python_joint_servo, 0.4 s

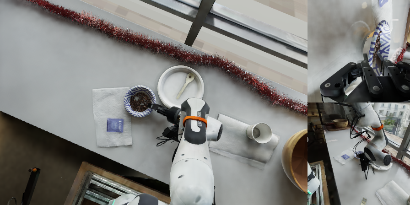R joints -26 26 14 -129 60 121 -59, 486 76 34, 2 82 -57, 3 57 82, 23. Camera 424 49 1065, 8 2 -100, 37 -93 1
arm.servo_j([-0.450, 0.458, 0.236, -2.246, 1.043, 2.110, -1.022])
arm.gripper.move(0.023)

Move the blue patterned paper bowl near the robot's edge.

arm.servo_j([-0.434, 0.472, 0.244, -2.252, 1.064, 2.158, -1.040])
arm.gripper.move(0.024)
